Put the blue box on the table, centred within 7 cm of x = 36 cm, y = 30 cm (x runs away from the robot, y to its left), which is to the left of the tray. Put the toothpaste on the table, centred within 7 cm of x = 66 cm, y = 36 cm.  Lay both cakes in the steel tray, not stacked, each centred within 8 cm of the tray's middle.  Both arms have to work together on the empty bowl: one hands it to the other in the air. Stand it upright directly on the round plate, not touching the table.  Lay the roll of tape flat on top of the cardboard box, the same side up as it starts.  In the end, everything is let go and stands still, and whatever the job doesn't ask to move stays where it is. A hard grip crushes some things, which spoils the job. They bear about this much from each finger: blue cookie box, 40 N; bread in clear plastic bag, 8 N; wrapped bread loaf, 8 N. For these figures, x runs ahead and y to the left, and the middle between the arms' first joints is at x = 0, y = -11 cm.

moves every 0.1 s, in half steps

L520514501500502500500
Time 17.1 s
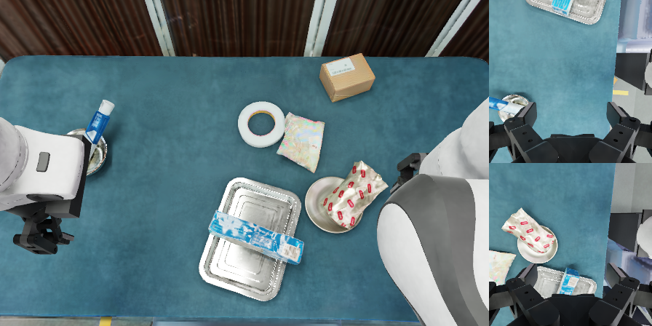C568 R557635278499600495501495400085e557546163 L432629281500600502501502400085e432547162

L540526500500506500500
L564542501500510500500
L580556502500510500500
L588564502500510500500
L588568502500508498500
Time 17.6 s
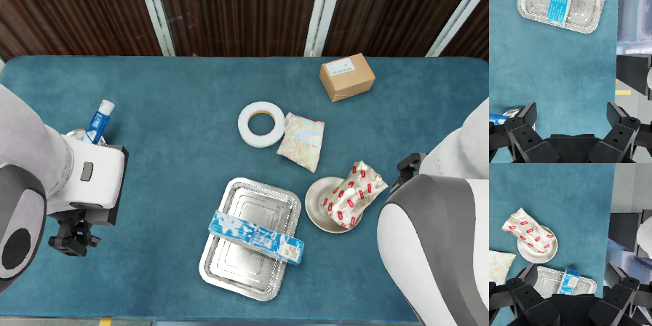C568 R557635278499600495501495400085e557546163 L443635281499600501494501400085e432546164

L588568502500508498494
L586566502500508498494
L586566502500508498494
L588566502500508498500
L588566502500508498500
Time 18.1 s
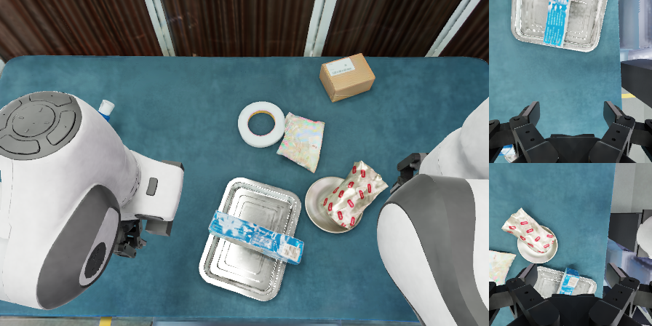C568 R557635278499600495501495400085e557546163 L458644282499600501486501401078e432543170

L588566502500508498500
L588566502498508498500
L588566502498508498500
L588566502498508498500
L590566504498508498500
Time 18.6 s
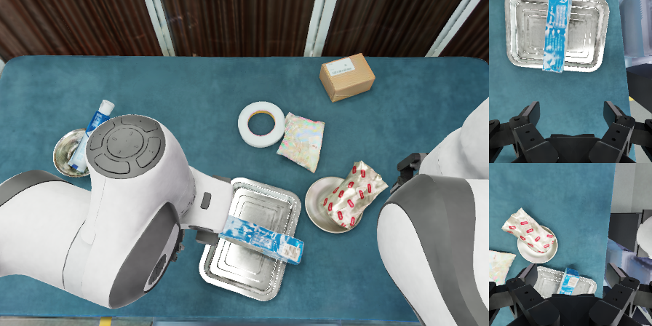C568 R557635278499600495501495400085e557546163 L472655281499600501478501402078e434541180

L592564506498508498495
L594562506498508498495
L596562506498508498495
L594562506498508498500
L570548507
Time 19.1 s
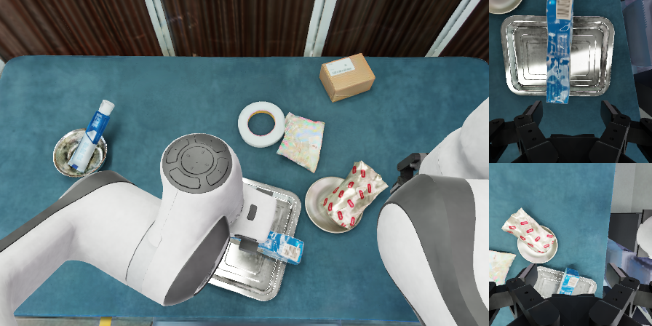C568 R557635278499600495501495400085e557546163 L487664281500600500471500404071e438539193

L562544509498504498500
L554540510500504500500
L552536510
L546532506
L542530506500502500500
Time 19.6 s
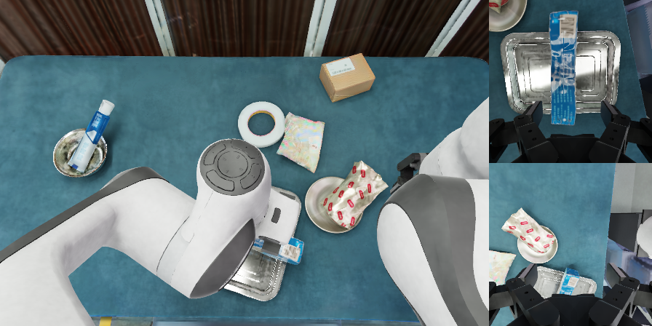C568 R557635278499600495501495400085e557546163 L495669282500600499469499405071e441539201

L536526506
L532524505502502500500
L530522505
L528520505502502500500
L528520503
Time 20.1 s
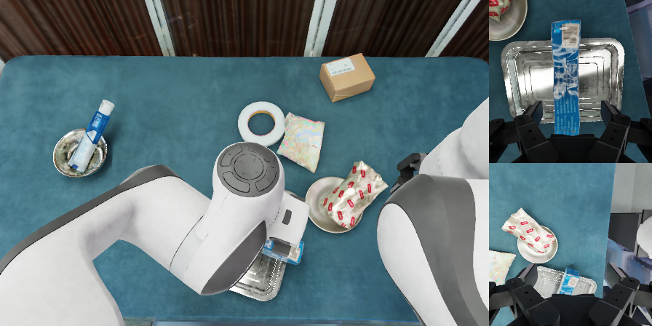C568 R557635278499600495501495400085e557546163 L499672282500600499467499406071e443540206

L528520505
L524518505
L518514503
L514512503
L512510503
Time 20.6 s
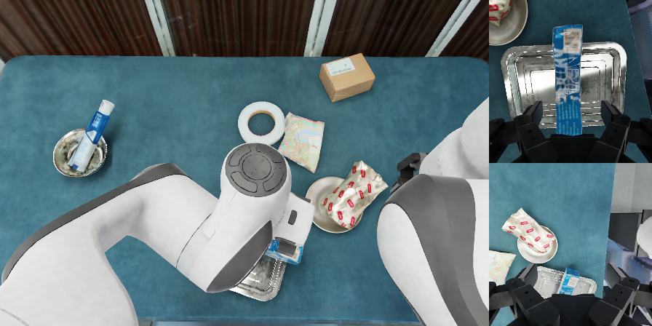C568 R557635278499600495501495400085e557546163 L501673282500600499466499406071e444540208

L510508502
L510508502
L508508502
L506506502
L504504502
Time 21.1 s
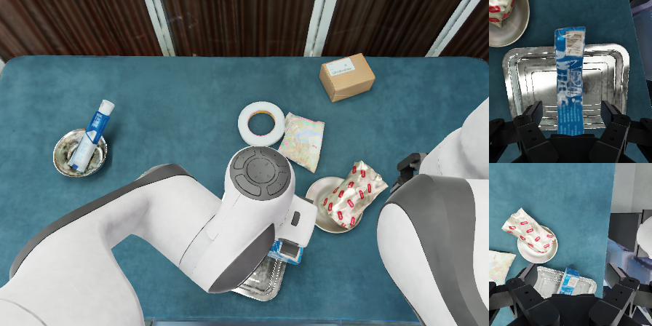C568 R557635278499600495501495400085e557546163 L502674282500600500467500406071e444540209

hold
hold
hold
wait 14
L498520500
L500542500
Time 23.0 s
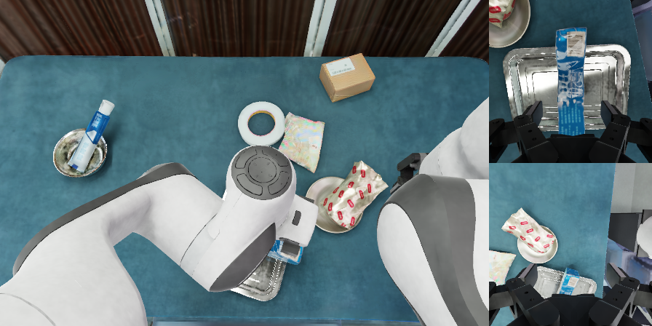C568 R557635278499600495501495400085e557546163 L502675283500600500467500406071e444541211

L500568500
L502590498
L502596498
L500592500
L500578502
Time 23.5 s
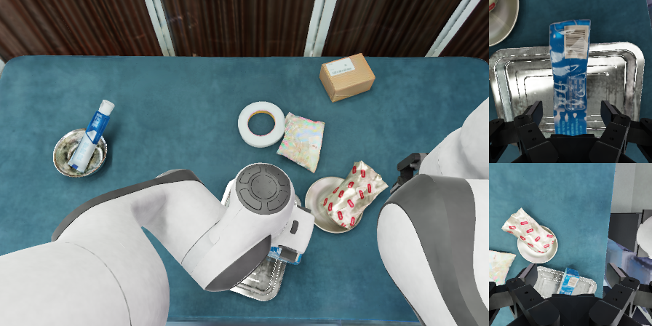C568 R557635278499600495501495400085e557546163 L502687282499600501466501406071e447543220

L500564502
L502542502
L504526504
L506514504500498500460
L506508506500498500460
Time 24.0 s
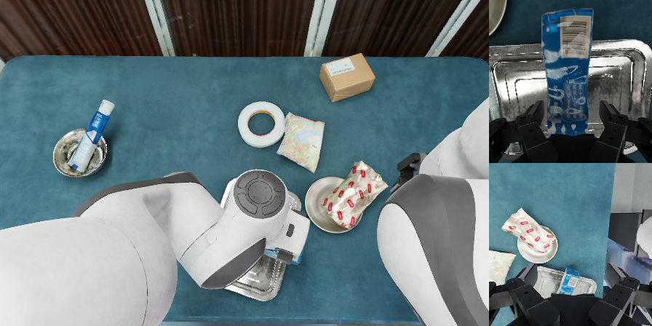C568 R557635278499600495501495400085e557546163 L502693282499600500466500406063e448546226

L506506506500498500460
L504508504500498498460
L502508504498498498460
L502510500498498500461
L500488500498498500463
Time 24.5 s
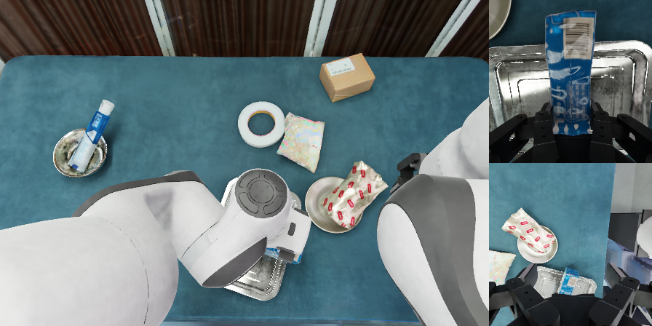C568 R557635278499600495501495400085e557546163 L502693282500600501467501406037e448545226

L500466500498498500463
L500442500498498500463
L500422498
L498428496
L494444494
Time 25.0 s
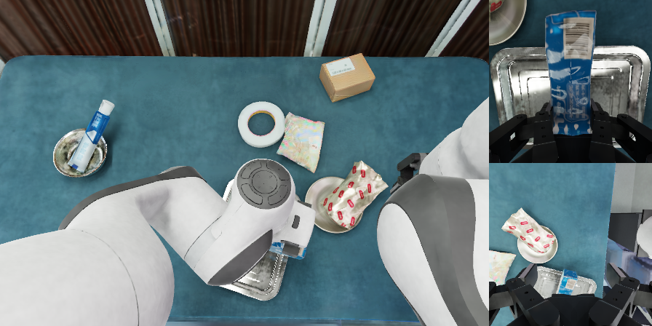C568 R557635278499600495501495400085e557546163 L504686284500600501469501405037e447544222

L490464490
L491480488
L491488486496504500490
L490490490
L490492494
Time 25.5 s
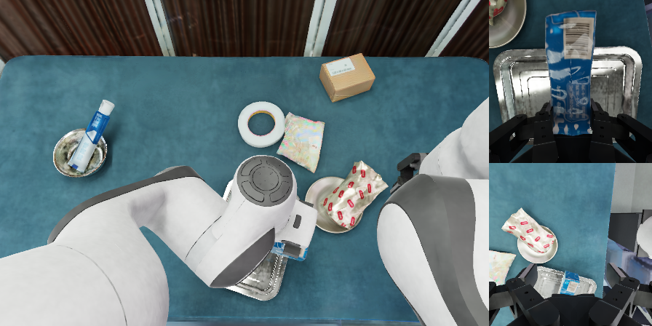C568 R557635278499600495501495400085e557546163 L503683283500600500468500405037e446543218

L490494498
L494496500
hold
hold
hold
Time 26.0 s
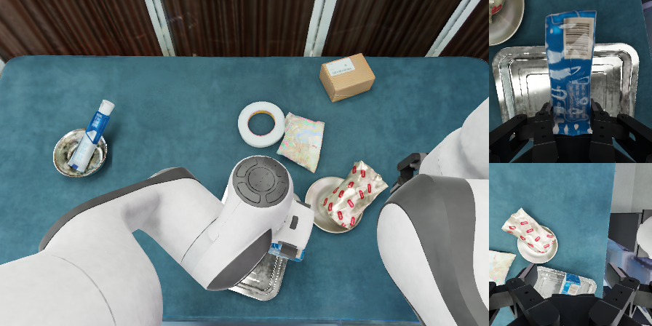C568 R557635278499600495501495400085e557546164 L502683282500600500468500405037e446542217

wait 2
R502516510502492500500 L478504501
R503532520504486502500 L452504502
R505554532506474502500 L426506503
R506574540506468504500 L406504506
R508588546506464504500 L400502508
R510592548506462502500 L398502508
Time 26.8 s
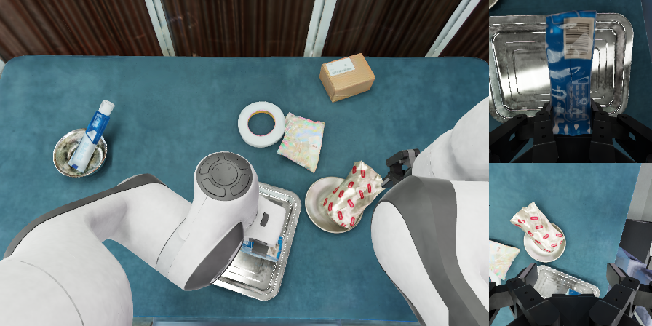C568 R558642284497600500516501401085e559544169 L489684283499600497468497405037e443541214

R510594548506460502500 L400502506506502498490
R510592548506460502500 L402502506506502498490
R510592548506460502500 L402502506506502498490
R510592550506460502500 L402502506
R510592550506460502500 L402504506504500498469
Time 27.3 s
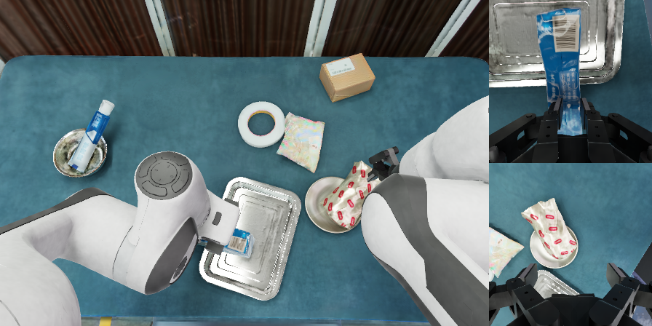C568 R559657293495600505539506408085e561540183 L470685283499600498468498405019e440540209

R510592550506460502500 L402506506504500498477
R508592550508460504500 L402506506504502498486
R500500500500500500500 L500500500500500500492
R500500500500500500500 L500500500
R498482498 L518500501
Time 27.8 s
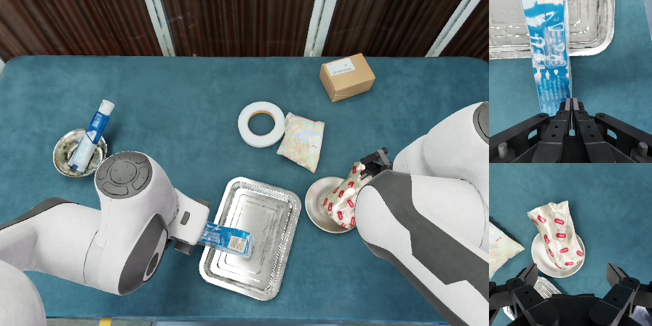C568 R560665297493600507549510413085e562539194 L460685283499600498467498406001e438539207

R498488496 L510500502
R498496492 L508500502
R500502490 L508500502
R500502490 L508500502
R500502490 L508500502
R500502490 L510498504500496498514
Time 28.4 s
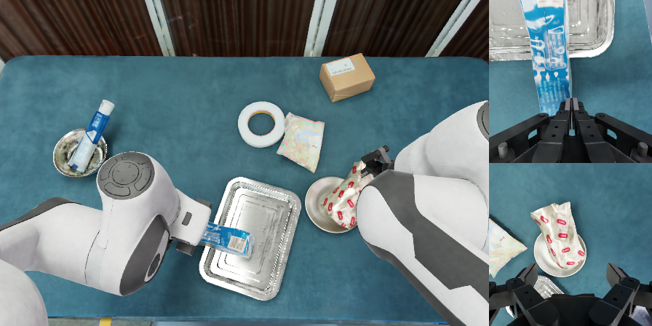C568 R560664297493599508550510414085e562539193 L460685283500600498467498406002e438539207

R498502492 L512496507500498498505
R498500494 L516492511498496494517
L519490513498496492508
L521488513496496490527
L523488515497500488518
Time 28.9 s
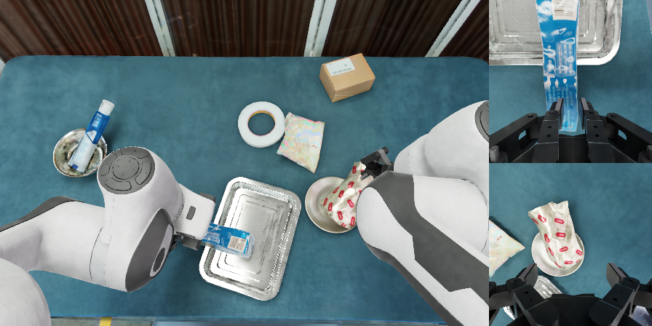C568 R560664297494600507550509414085e562539193 L464683285503600498471499404024e438539207

L527490513497500486532
L532492511497502486524
L538498506495500484531
L544502502495500482521
L542522500495502484519
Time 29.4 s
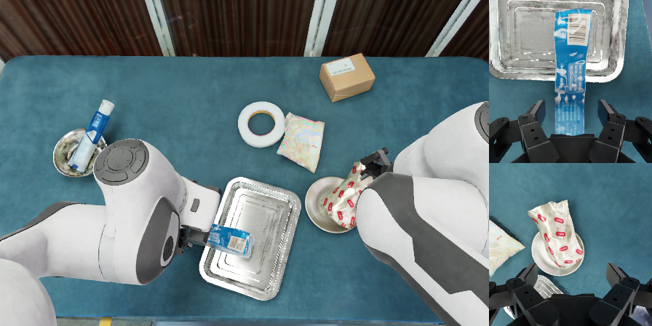C568 R560664296494600507550509414085e562539192 L471681285513599497475500403066e438540208

L538542498497502486509
L528564499496504492506
L520580505498504496500
L512580509
L510574510
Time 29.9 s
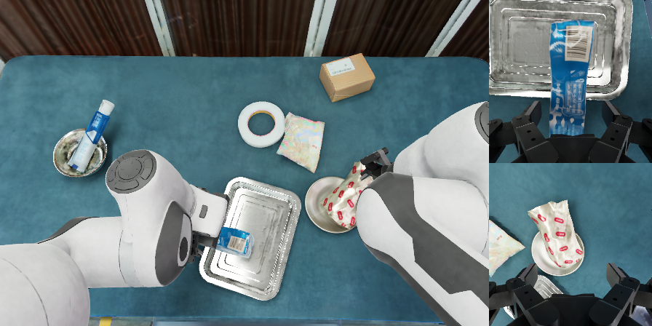C568 R560664296494600507550509414085e562539192 L475690283518598494476499403074e440541215

L507554512502506500500
L507534512502506500500
L505520512504506498460
L505512512504506498460
L504510510504506498460
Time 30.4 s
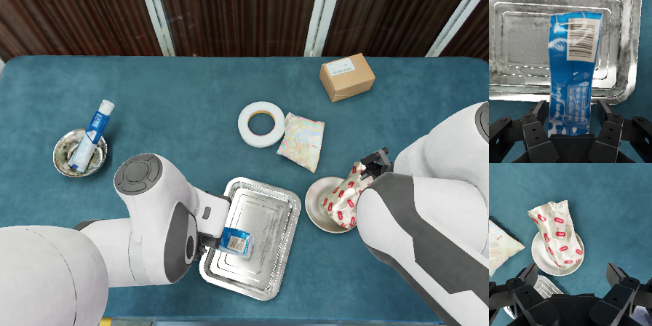C568 R560664296494600507549509414085e562539192 L476694284518598494475498403056e442543221

L502510510504506500460
L502512508502504500460
L500510504502502500460
L500498504502502506461
L498484502504500510461
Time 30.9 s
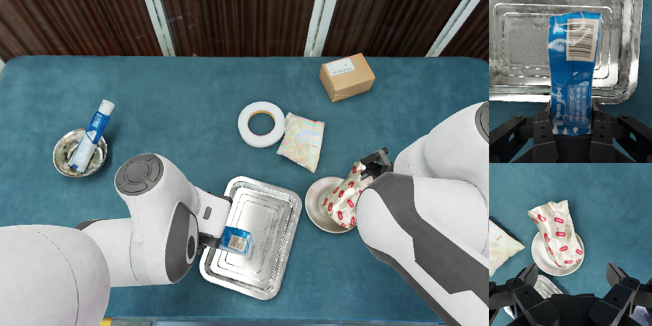C568 R560664296494600507549509414085e562539192 L476694285517598495473500404038e442543221

L498460502505500520461
L496438502507498526490
L494426502509496526490
L490420498509494526490
L484438495505494518490
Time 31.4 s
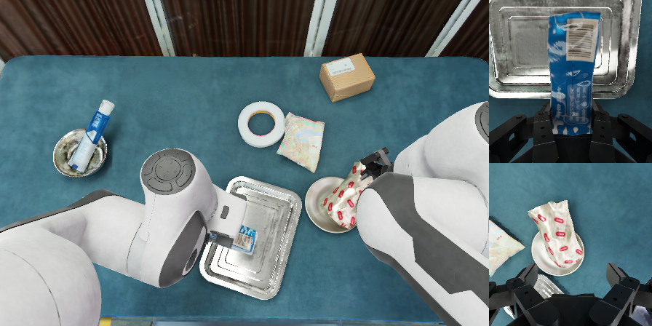C568 R560664296494600507549509414085e562539192 L478686286505600499471500404038e441541215

L482456491503494512490
L482474491502494508490
L482486489500494508490
L482490489500494508490
L482490489500494508490
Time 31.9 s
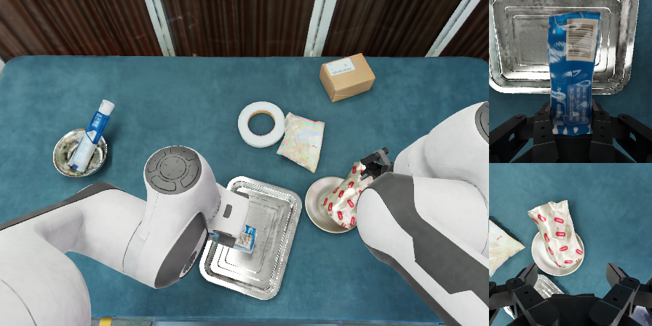C568 R560664296494600507549509414085e562539192 L477684286502600500472500404038e440540211

L484488491500496506490
L488490493
L490492496
L492496498
L496500500
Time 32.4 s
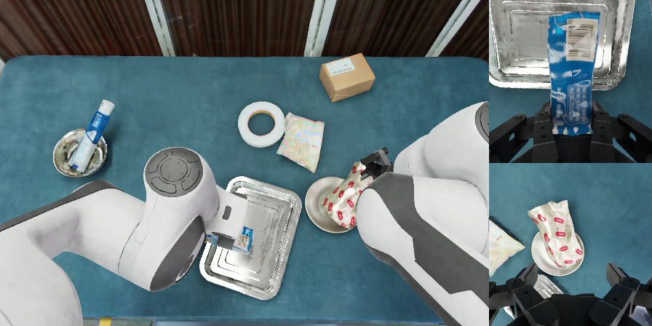C568 R560664296494600507549509414085e562539192 L476682285500600500473500404038e439540209

hold
hold
L502502502
L502502502
L502502502
L502502502
L502502502
L502502502
L502502502
L502502502
L502502502
L502502502
L502502502
hold
hold
L502502504
L502500504
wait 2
